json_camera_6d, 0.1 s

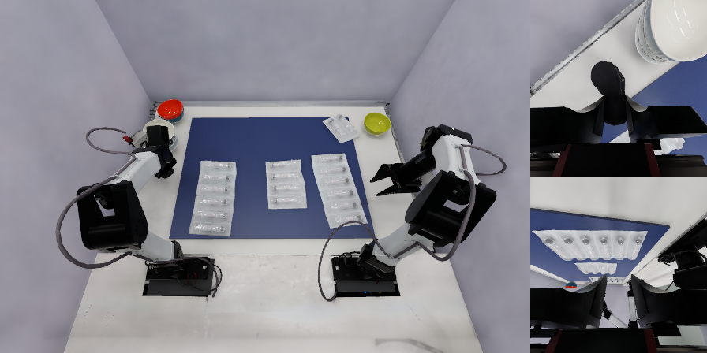R 375 35 786, -29 50 81, 15 86 -48, 50. L -387 -30 890, -53 1 85, 59 -71 38, 35. Camera 851, 0 -48 -88
{"right": {"position": [0.375, 0.035, 0.786], "rotation": [0.945, 0.021, 0.327, 0.148, 0.864, -0.482], "gripper": 0.050}, "left": {"position": [-0.387, -0.030, 0.890], "rotation": [-0.609, -0.703, -0.369, 0.590, -0.711, 0.382], "gripper": 0.035}}

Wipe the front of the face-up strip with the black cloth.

{"right": {"position": [0.375, 0.035, 0.786], "rotation": [0.944, 0.021, 0.328, 0.148, 0.863, -0.483], "gripper": 0.050}, "left": {"position": [-0.402, -0.049, 0.929], "rotation": [-0.602, -0.693, -0.397, 0.567, -0.721, 0.399], "gripper": 0.024}}
